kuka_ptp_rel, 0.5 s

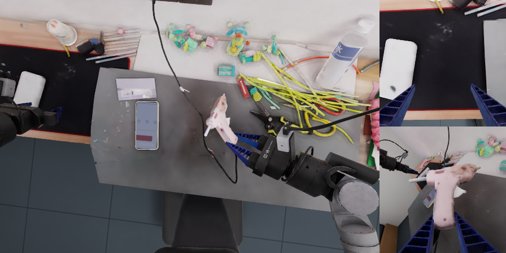R joints 15 -31 4 -113 -100 57 -137, 275 -94 116, 43 86 -27, 63 -50 -59, 35. L joints 2 73 -5 -98 67 53 87, 371 466 75, 44 -3 -90, -13 -99 -3, 98. Camera 307 -6 699, 0 5 -100, 0 -100 -5

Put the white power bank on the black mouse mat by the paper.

R: GRIP(0.0)
L: PTP_REL {A1 -5.01, A2 -0.34, A3 1.02, A4 18.02, A5 12.20, A6 -1.05, A7 21.71}
L: GRIP(100.5)
